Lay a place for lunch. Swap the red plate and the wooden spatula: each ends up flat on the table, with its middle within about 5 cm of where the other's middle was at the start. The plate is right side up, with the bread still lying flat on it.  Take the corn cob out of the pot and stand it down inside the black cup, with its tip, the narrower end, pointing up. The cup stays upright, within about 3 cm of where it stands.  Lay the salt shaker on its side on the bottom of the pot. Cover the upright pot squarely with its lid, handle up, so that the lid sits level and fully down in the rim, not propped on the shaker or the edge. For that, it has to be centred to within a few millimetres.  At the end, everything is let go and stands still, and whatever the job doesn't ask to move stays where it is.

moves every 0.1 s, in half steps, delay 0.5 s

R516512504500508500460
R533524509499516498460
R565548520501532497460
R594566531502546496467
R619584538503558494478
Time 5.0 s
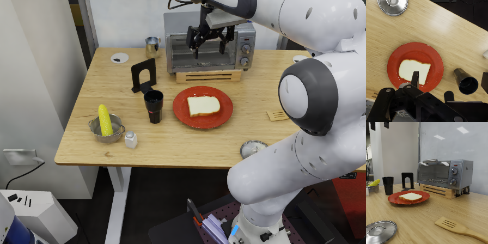C547 R518649456496600493408494461088e564583348

R633594538503566494488
R639600540502568492500
R639602540502570492500
R638602543502570492500
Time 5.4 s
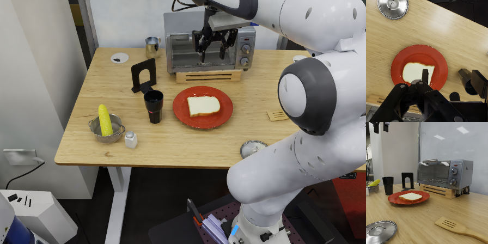C547 R525654458496600492404494471054e564583348

R636602544502572492500
R636602544502572492500
R639600544502570492500
R639602544500570493500
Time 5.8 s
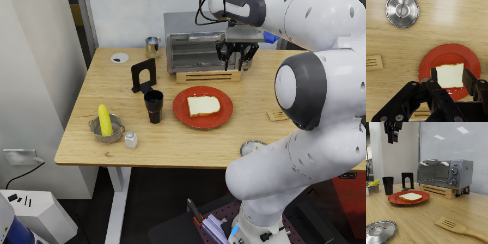C547 R545668463496600494400497505042e563582350

R640602546500570493500
R640602546500572493500
R639602549500572493500
R638600552501572495500
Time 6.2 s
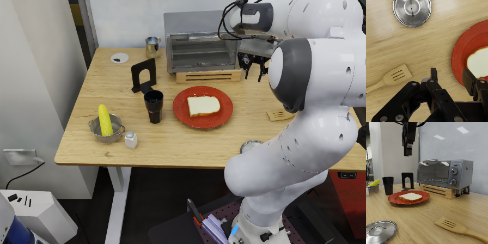C547 R563681468497600496407498536042e562582355

R639600556501572497500
R638600559501572497500
R639600560501570497500
R626592559501564497500
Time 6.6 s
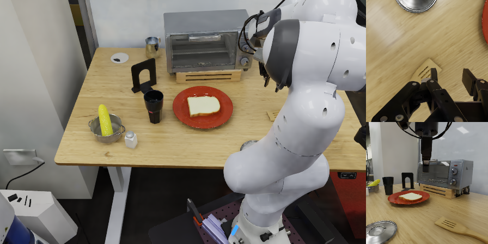C547 R586698474499600498428500569042e562582370

R613584555501556497500
R587564547501544497500
R567548540502534499500
R541526532502522499500
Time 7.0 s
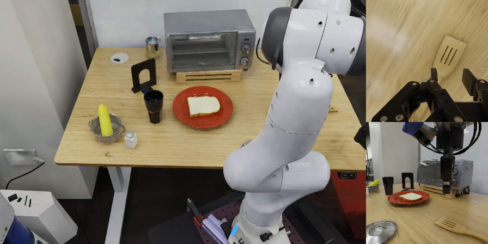C547 R606713479499600499456500590042e564586386

R526510524502514499500
R515500519502510499500
R508498514503508501500
R507498512
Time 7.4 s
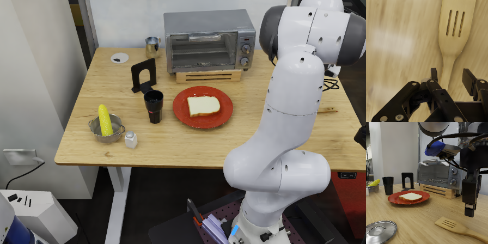C547 R620724484500600499479501598042e567592399

R508498509
R507500508
R505500504
hold
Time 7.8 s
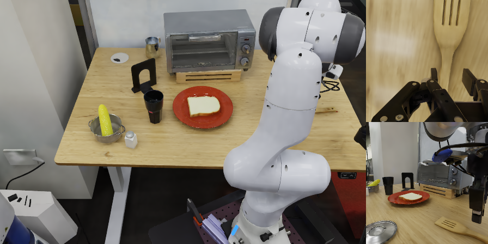C547 R622726485501600499483501598042e568594403

hold
hold
hold
hold
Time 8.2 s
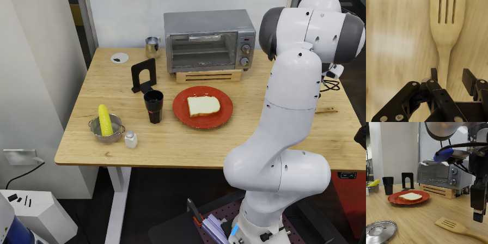C547 R623725487500600500485500599042e568595404

R503522498
R508544498
R511566498
R513580502
R510572506
R507558508
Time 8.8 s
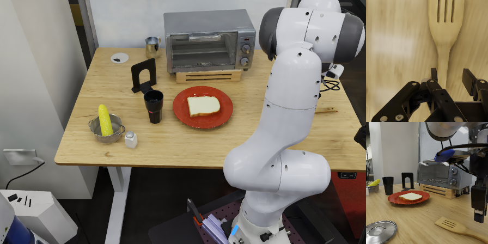C547 R623726487500600500486500599042e568596405

R503536510502494499500
R502522511502494499500
R499510510503494501500
R498504508503494501500
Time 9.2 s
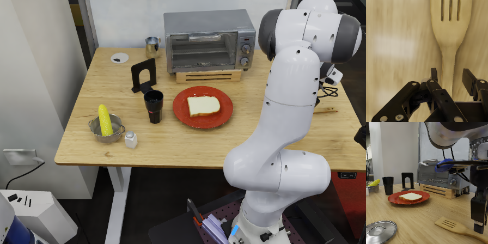C547 R625735485500600499488501599042e569599409

R500500507503494501500
R499500505503494501500
R499500505503494501500
R498502504503494501500
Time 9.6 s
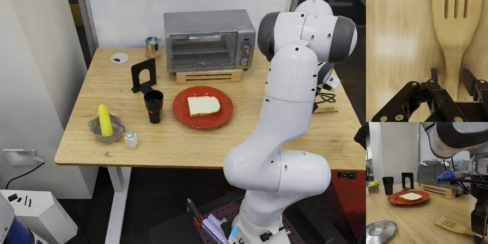C547 R625740486501600498488502599042e570602412

hold
hold
hold
hold
hold
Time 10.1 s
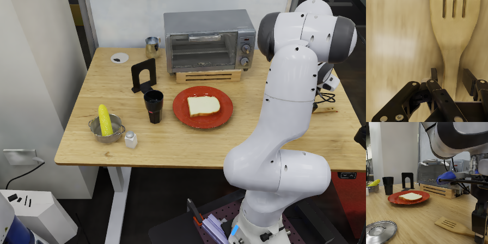C547 R625740486500600499487501599042e570602413

hold
R499500498500500500460
R498500497500500500460
R498500497500500500461
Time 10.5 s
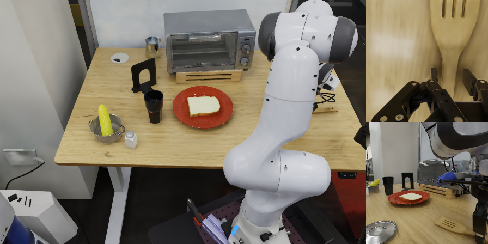C547 R625740487500600500485500599042e570602413

R498500497500500500471
R499500498500500500479
R499500498500500500480
R499500498500500500480
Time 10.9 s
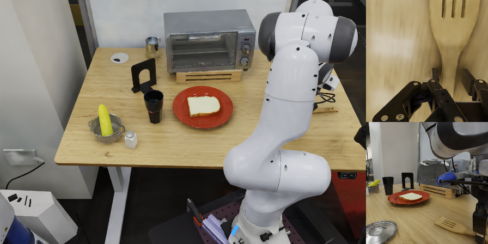C547 R625740487500600500485500599029e570602413

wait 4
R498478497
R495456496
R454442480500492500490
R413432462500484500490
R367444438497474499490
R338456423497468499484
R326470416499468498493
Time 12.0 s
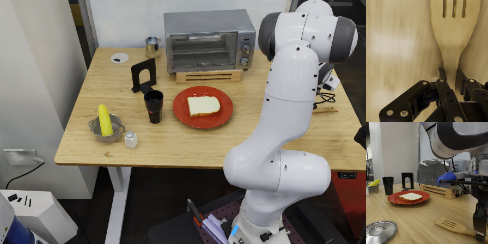C547 R625740487500600500485500599021e570601412

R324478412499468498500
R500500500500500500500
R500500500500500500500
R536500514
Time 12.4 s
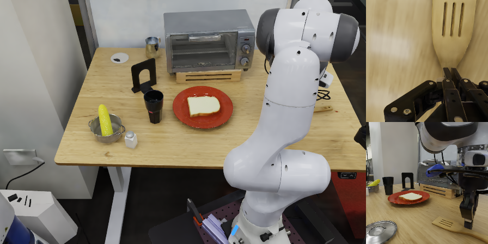C547 R613735484499600500476500597004e566596405

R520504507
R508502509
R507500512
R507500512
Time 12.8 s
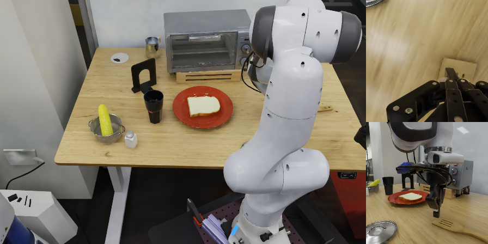C547 R594733477498600500465499594000e561590396

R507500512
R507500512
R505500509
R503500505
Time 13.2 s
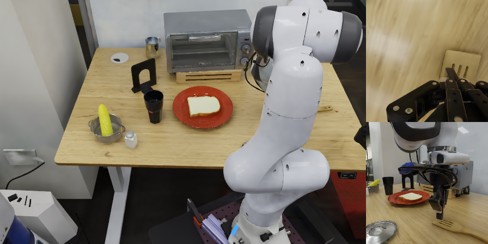C547 R596734476499600500465500594000e562590397

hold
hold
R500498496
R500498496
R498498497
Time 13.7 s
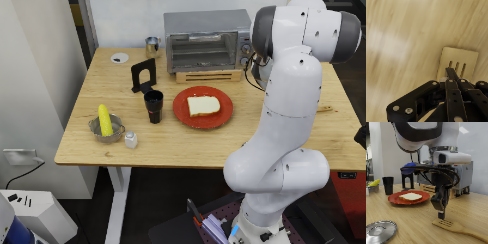C547 R596734478499600500465500594000e562590397

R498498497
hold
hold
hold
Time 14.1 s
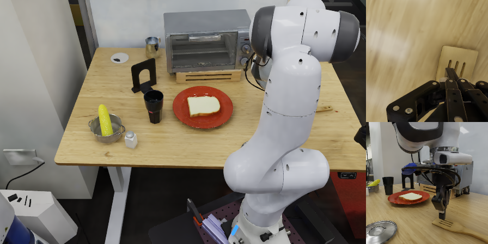C547 R597734478500600500465500594000e561591398

R517492506500504500540
R536486514500506500540
R574474531499512498539
R605468546501518497529
R622468552501520497519
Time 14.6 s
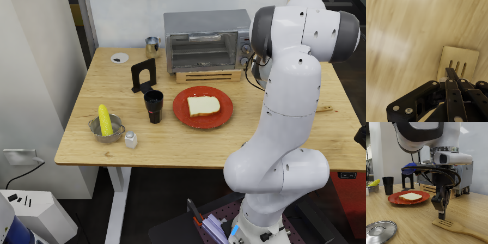C547 R597734478499600499465501594000e562591398

R624474555499520498510
R600484546499516498500
R576494539497512499500
R546504527497506499500
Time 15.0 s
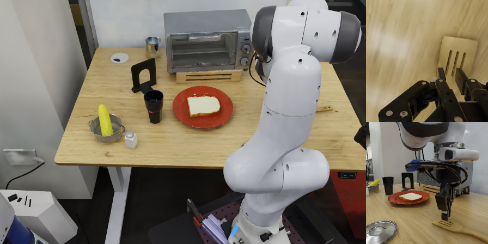C547 R604730480500600500469500595032e563591399

R524510518
R511512512
R508510507
R506508503
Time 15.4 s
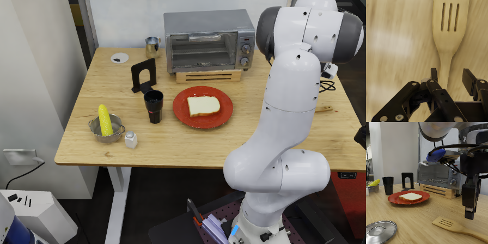C547 R619725486501600500478500597042e566593402

R505508504
R505506501
R504506502
R501504502
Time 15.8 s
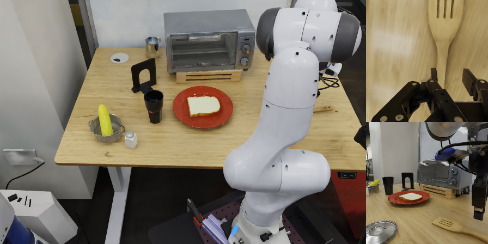C547 R622725488501600499479501598042e566595405

hold
hold
hold
hold
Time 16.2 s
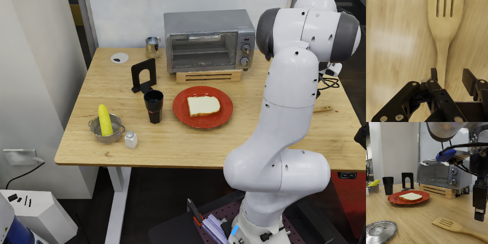C547 R623726488501600499480501598042e567596406

hold
hold
R502520499
R503542498
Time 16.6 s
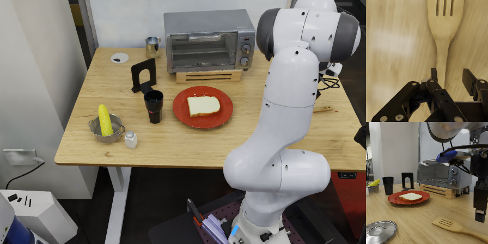C547 R623726489501600499480501598042e567596406

R506564499
R509580499501502497500
R510574501
R509560504
R508540507
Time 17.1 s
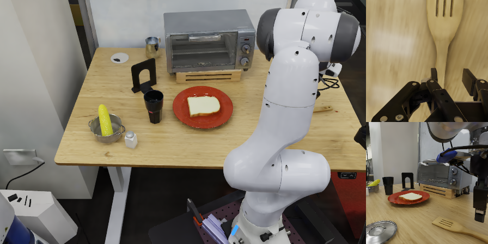C547 R622727488500600499479501598042e567597407

R508524509
R508510509
R507504508
R507502508
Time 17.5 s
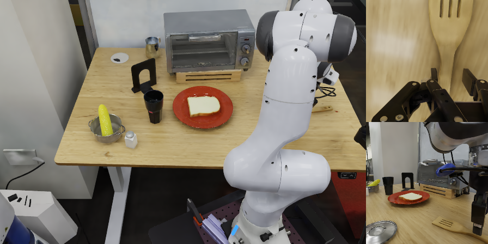C547 R623738487499600497480502598042e568601412

R506502506
R506502506
R506502506
R505502504
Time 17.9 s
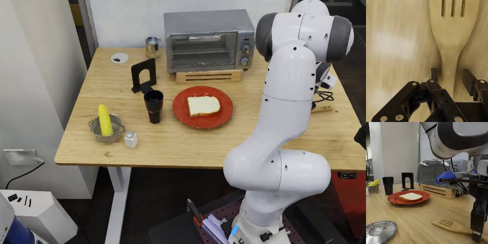C547 R623741487499600497480503598042e568602414

hold
hold
hold
hold
hold
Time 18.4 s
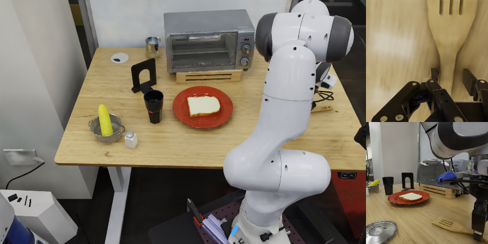C547 R623741488501600498480502598042e569603414

hold
R498500497500500500460
R498500497500500500460
R498500497500500500461
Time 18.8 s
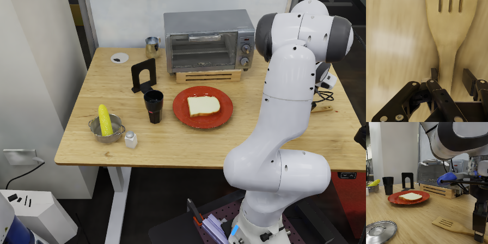C547 R624741489501600499480501598042e569603414

R499500498500500500472
R499500498500500500479
R498500497500500500480
R498500497500500500480
hold
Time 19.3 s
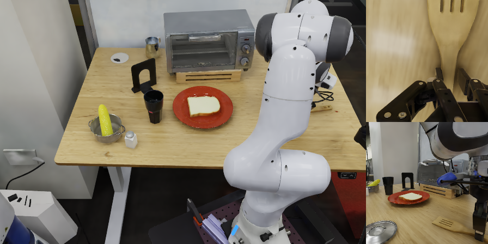C547 R624741489501600499480501598021e569603414

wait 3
R494478494
R490458490
R453442474503492501490
R416430459503484501490
R374440439500476500490
R346454425500470500490
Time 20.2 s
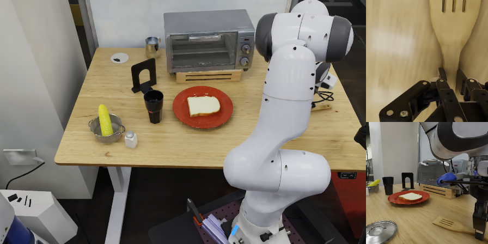C547 R624741489501600499480501598021e568602414

R333470419501466497490
R331478415501468497490
R331480415501468497490
R333480419502468499490
